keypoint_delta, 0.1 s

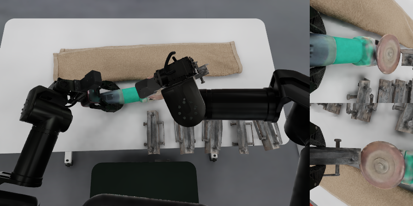R 147 713 325, 30 89 33, -38 -21 90, 34. L -98 836 292, 70 69 16, 22 0 -98, 59. Camera 858, 4 95 31, 100 -4 0

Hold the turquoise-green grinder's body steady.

R493498499495489536520504473 L500500500491500540509500459
